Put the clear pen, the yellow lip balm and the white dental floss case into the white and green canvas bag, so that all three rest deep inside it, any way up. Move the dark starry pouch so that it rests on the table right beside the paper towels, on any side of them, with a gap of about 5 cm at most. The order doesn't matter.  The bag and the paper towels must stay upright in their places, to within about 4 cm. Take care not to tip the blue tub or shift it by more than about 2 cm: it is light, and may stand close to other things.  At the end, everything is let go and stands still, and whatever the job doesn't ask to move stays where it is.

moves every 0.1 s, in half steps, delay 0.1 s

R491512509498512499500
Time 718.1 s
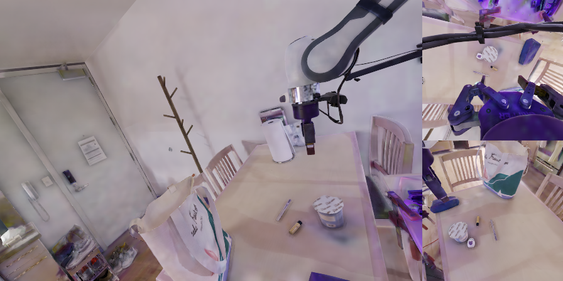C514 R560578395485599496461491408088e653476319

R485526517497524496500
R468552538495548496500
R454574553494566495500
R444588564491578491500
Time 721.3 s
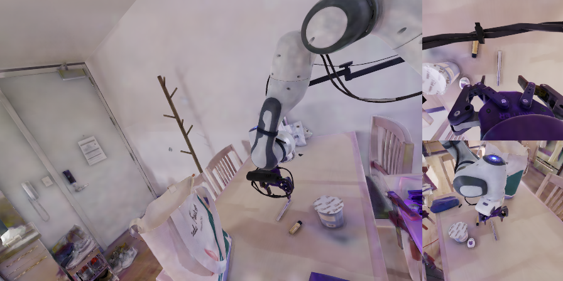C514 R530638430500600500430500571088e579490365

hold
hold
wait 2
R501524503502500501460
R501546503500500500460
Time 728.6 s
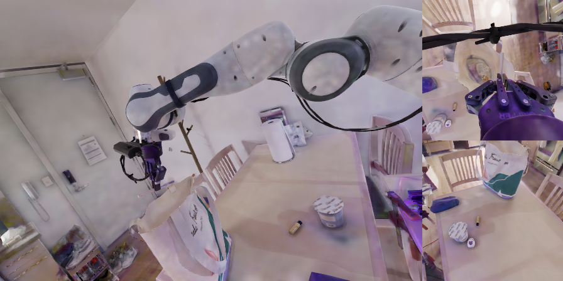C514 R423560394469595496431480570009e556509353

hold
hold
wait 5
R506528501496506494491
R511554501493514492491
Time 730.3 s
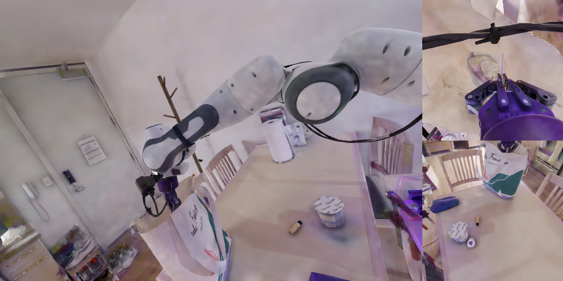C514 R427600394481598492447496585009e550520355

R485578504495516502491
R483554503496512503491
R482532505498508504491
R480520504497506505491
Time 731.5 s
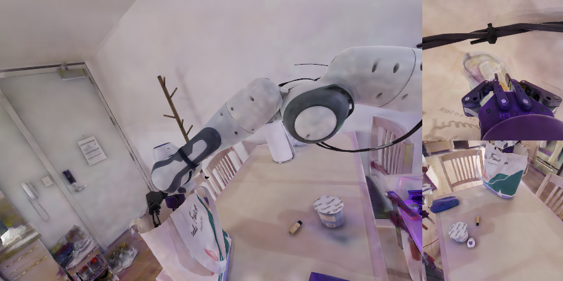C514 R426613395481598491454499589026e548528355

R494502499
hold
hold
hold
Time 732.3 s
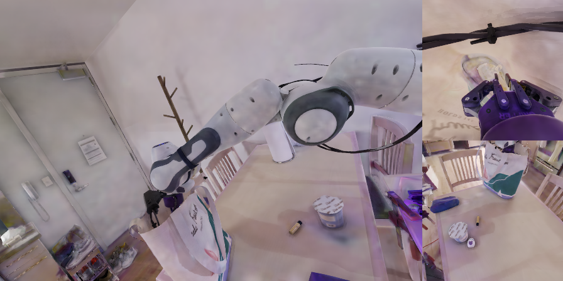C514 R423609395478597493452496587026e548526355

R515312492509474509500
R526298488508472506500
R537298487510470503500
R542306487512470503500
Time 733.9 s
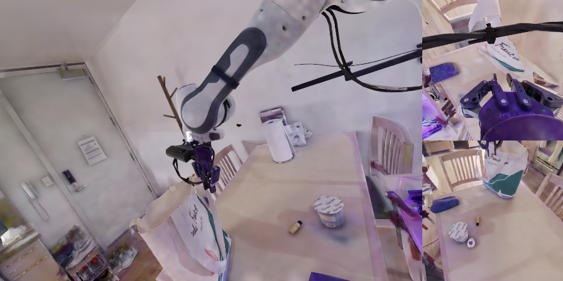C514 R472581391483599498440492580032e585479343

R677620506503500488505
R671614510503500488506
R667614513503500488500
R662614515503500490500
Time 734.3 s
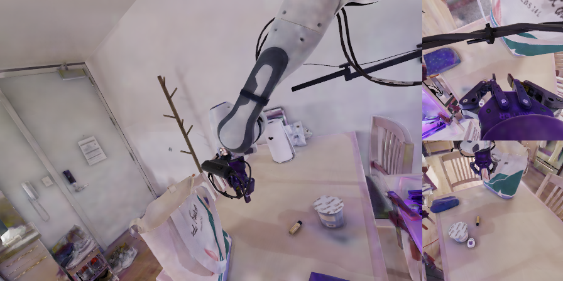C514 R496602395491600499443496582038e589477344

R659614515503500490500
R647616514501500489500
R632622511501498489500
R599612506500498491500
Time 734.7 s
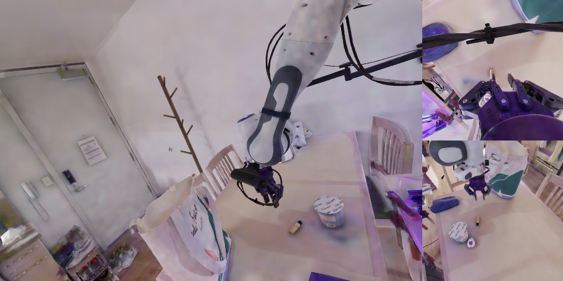C514 R521623401497600500446498584039e588479347

R572604499501496494500
R541580493
R521562488
R508542484498494499500
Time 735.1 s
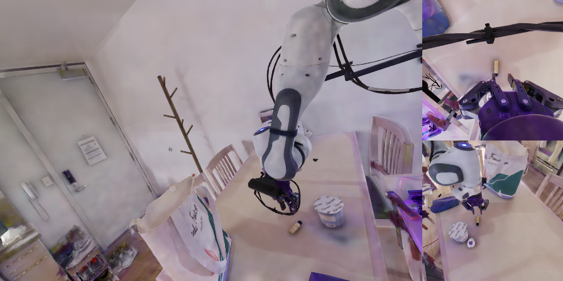C514 R530636403500600501447499585039e583482350

R502530483497494501500
R497516483497494501500
R496506485496494503500
R496500485496494503500
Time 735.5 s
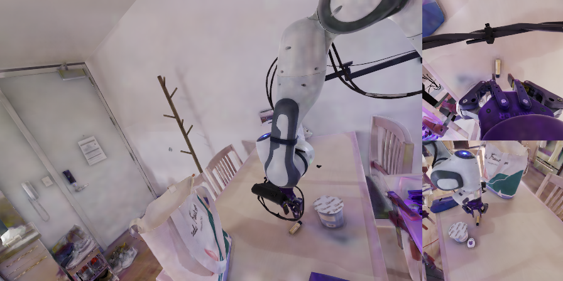C514 R531641403501600501447499585039e579485352

R496498485497494501500
R496498485497494501500
R494498484497494501500
R498498486
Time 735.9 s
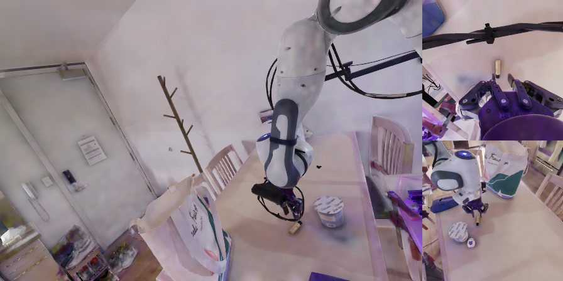C514 R530641402500600501447499585039e579485352

R500498491
R503496495
R504496497
R504496497
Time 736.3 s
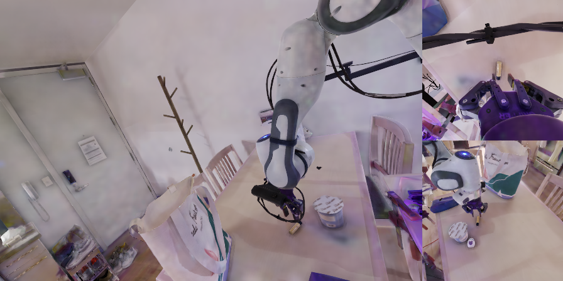C514 R530641401500600500445500584039e579485353

R504494497
R502494496
R504496497
R504496497
R504498497
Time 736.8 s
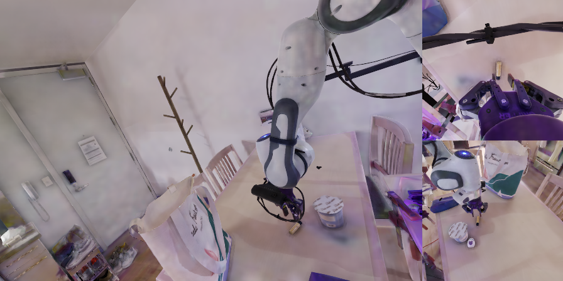C514 R530641401500600500445500584039e580485353

R504500497
hold
hold
hold
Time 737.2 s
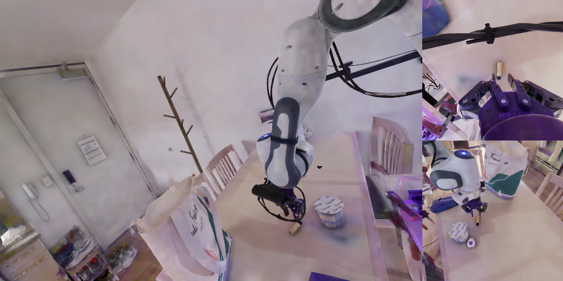C514 R530640401500600500445500583039e580485353

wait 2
R497520501
R496538503500504500500
R496558503
R496574505
R492574507
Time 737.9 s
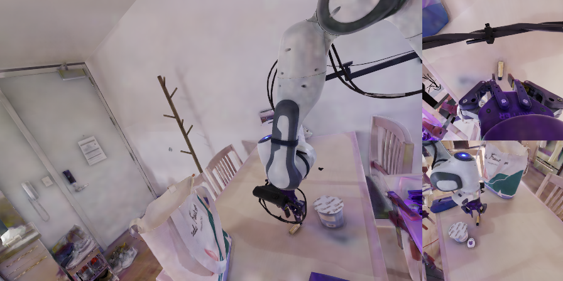C514 R531643400500600500446500584039e579486354

R490568511
R488556512
R485546513
R486534511
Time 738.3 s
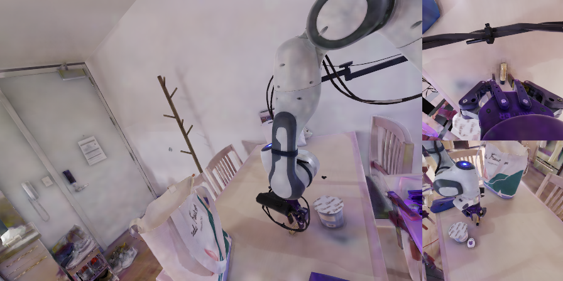C514 R532651400501600500446501584039e574490357

R486526511
R487522509
R488518510
R488518510
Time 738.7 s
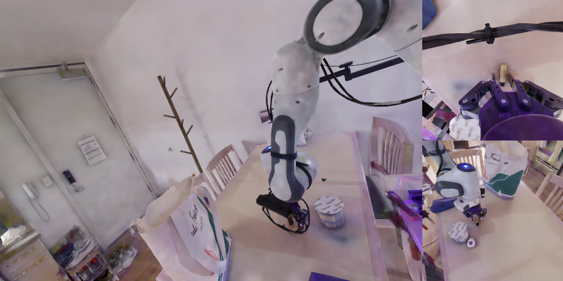C514 R531652400501600500446501584039e573492357

R489520508
R492518507502500501460
R495514506502500501460
R496508503500500500462
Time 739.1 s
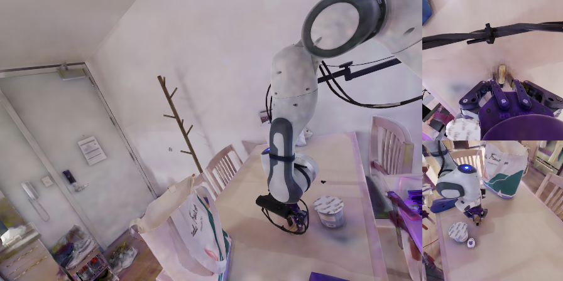C514 R530654401500600500447500584033e572493358

R497502501500500500472
R498498499500500500481
R501498498500500500485
R501498498500500500485
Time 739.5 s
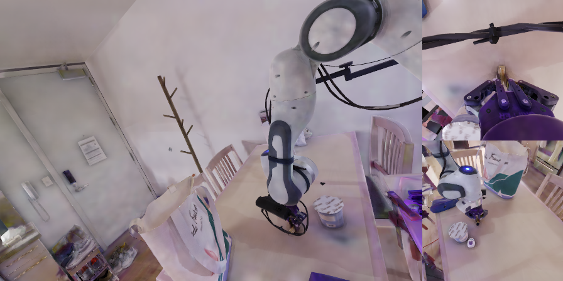C514 R530655402500600500446500584015e571494358

R501498498500500500485
R501498498
R501498498
R501498498
R501498498
R501498498
R503498499
R503498499
R501498498
R501498498
R503498499
R503498499
R503498499
R503498499
R501498498
R501496498
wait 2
R501468498
R500442500
R490388497
R482346496497502501490
R462316491496506503490
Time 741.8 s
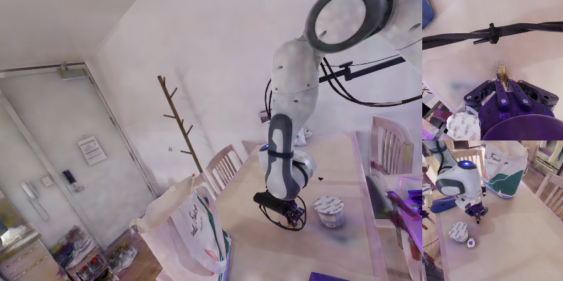C514 R528644403499600501446498584015e577488354

R447304485496508505490
R439304484496510507490
R431312486497510505490
R421322493497512505490
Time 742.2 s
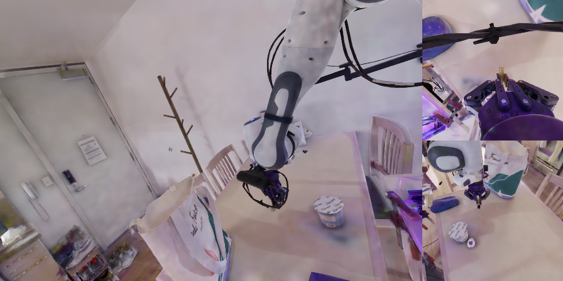C514 R519619400495600499447498585015e590478346

R411330499498512504490
R395344505500512504490
R380356508501512503490
R361376508502512501490
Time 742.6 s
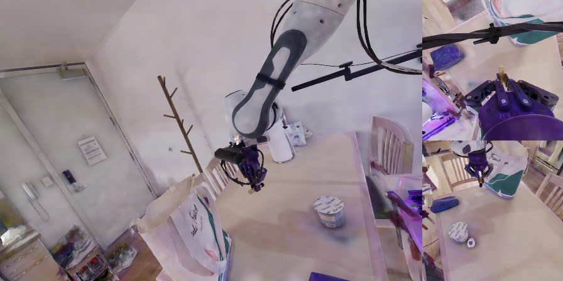C514 R502590397487599497451496587015e600473343

R345390507502514501490
R327412507500514500490
R314432507500514500490
R302452508500514500490
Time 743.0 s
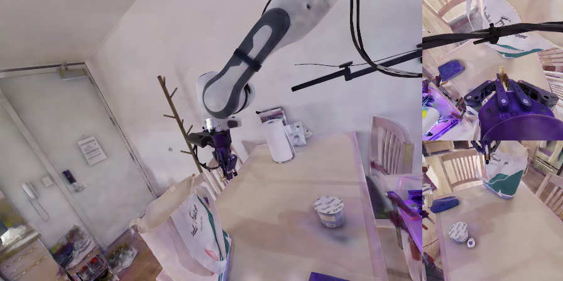C514 R481571395482598497455494589015e594476342

R293466508500514500490
R293476508498512499490
R297478510498512499490
R322486513498512499490
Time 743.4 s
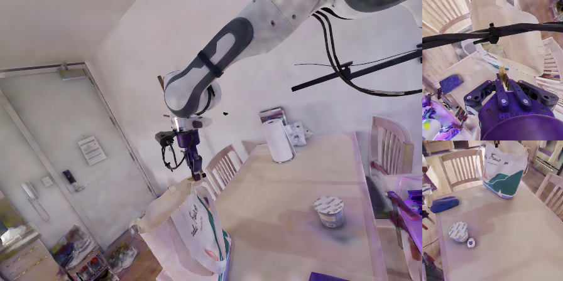C514 R454562393479598496458494591015e577485344

R345492516500512500490
R382502518501510498490
R409506518501508498490
R434510517499508497490
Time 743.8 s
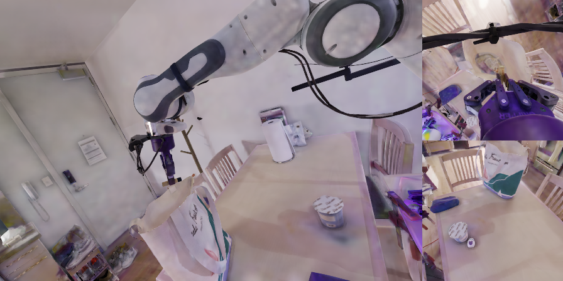C514 R436559393477597497460494592015e563498347

R451512514499508497490
R467514513499506497490
R478516509499506497490
R485518508499506497490
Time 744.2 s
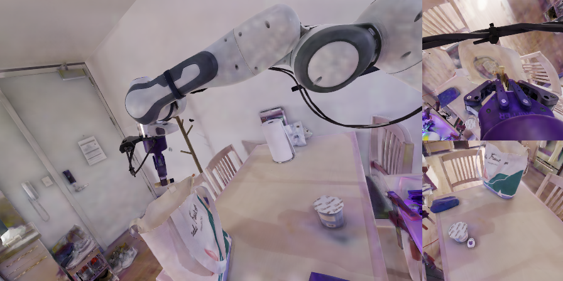C514 R432558394476597497461493592015e558504350

R490518506499506497490
R493520505498506495490
R494520504498506495490
R491518505499506497490
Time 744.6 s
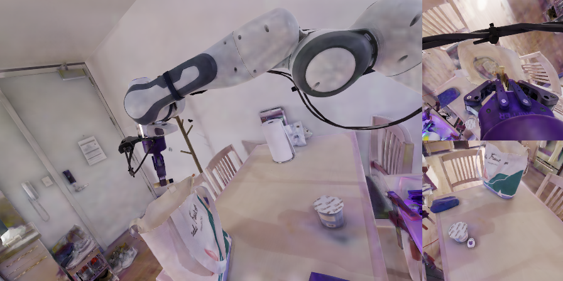C514 R431558394477597497461494592015e557506350

R491512505
R494502504
R499496502
R502492501
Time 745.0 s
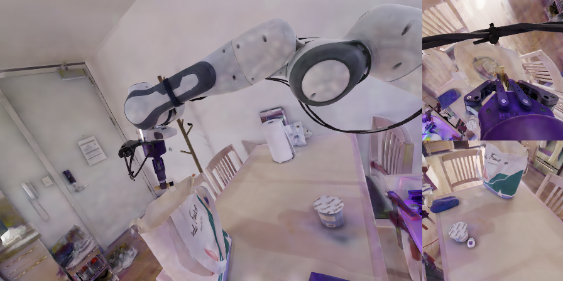C514 R430561395478597497464495593015e555509351

R504494500
R505498498
R505500498
R505500498
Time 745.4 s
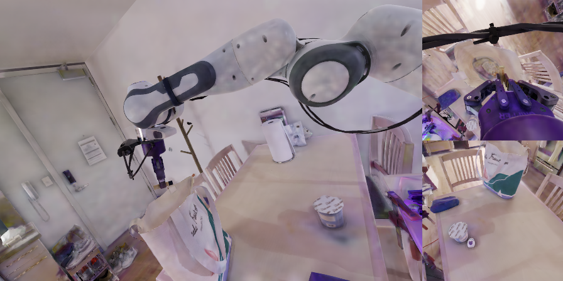C514 R429560395477597497464494593015e555509351

R505500498
R505500498
R505500498
R504528500
R504554500499500497490
R501596503499498497490
R494626504499498497490
R488648505
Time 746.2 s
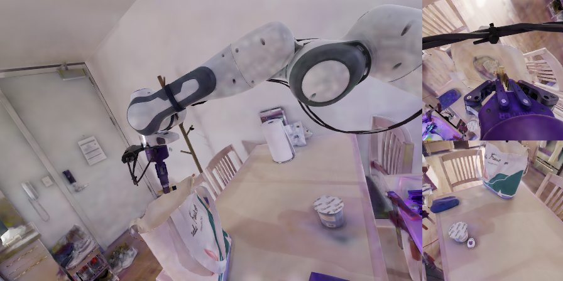C514 R431570394480598495464497593015e554510351

R483658507500496500490
R481658506
R479654507499496502490
R479632507
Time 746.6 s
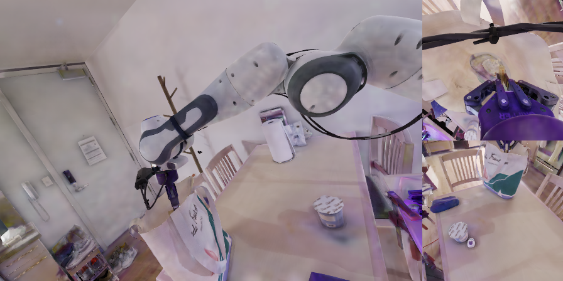C514 R430595395483598495464499593015e552516351

R479612507
R478580509500496504490
R480558508500496504490
R478536509499496506490
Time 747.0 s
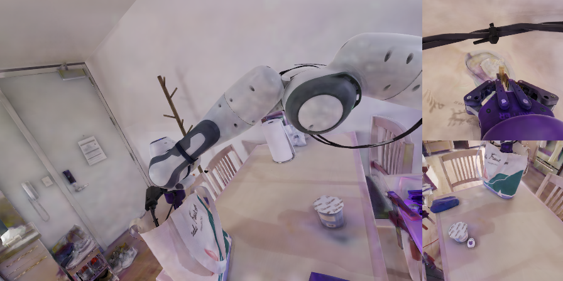C514 R430610394486599495464500593015e549522352

R475524510499496506490
R475514510498496508517
R477510511498496508517
R478506509498496508517
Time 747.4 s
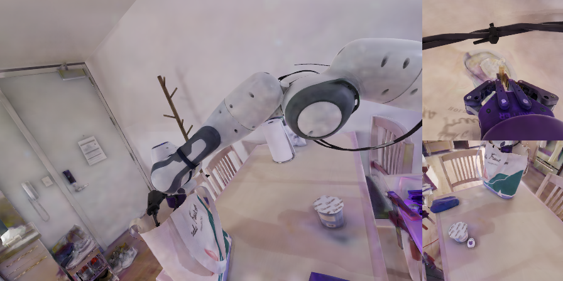C514 R430613394486599494464500593019e548524352

R478506509501496507509
R479506507501496507500
R480506508501496507500
R483506507499496506500
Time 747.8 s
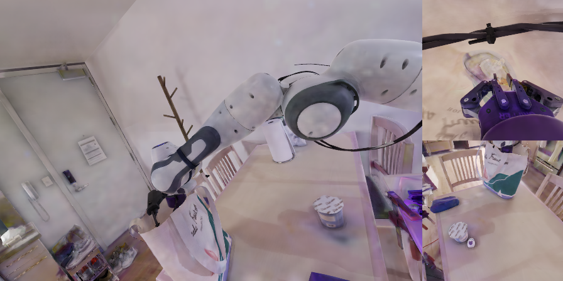C514 R429613395484599494464500593031e548525353

R489506508
R493502505
R496500503
hold
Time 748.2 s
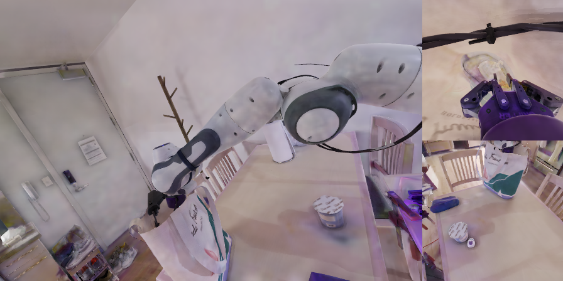C514 R427614396482598494463499593031e547527353

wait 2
R504500497
R504500497
R504500497
R504500497
R504500497
R504500497
R505472498
R506446496502500501500
R511392496
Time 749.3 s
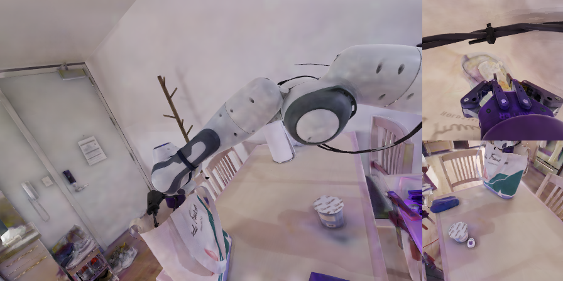C514 R426612396481598494462499593031e548525353

R518346495502502501500
R527312495503502499500
R535298497503502499500
R541300498505504498500
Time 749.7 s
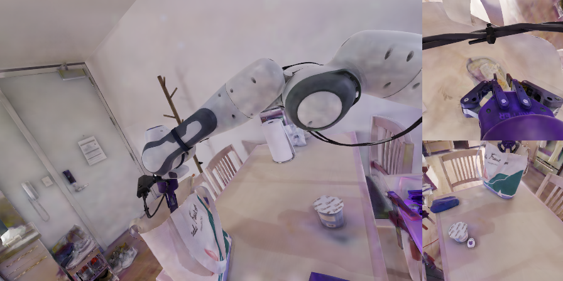C514 R425592395478597494461497592031e550518352

R544306501506504496500
R580372510507500495500
R580434514505500494500
R623490522504494491500
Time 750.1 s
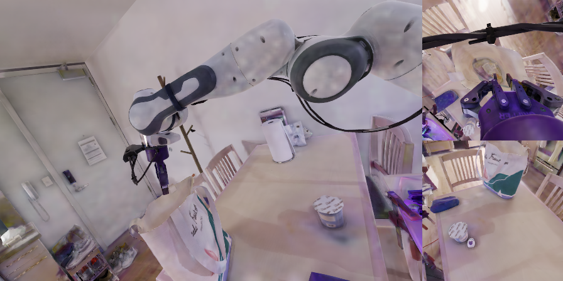C514 R431563395475597495461495592031e558505351

R661530525504488491507
R693548529504484491507
R716556523502482492509
R736568513501480489500
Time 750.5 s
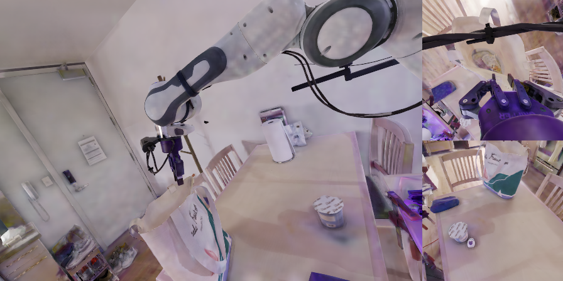C514 R445565401477597496456493589039e567494349

R744582506499480488506
R743586503501478489500
R731574506501478494506
R720556510504478497500
